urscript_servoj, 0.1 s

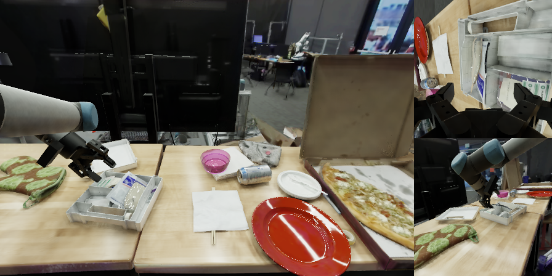R joints -145 -80 104 -94 -132 -151, 398 239 102, 17 -69 -70, -17 68 -71, 85. Camera 15 -242 518, 83 29 -47, 34 -94 3
servoj([-2.5374, -1.3992, 1.8136, -1.6404, -2.2959, -2.6442])
rq_move(0)

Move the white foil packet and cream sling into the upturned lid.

servoj([-2.5393, -1.3985, 1.8151, -1.6436, -2.2961, -2.6454])
rq_move(12)
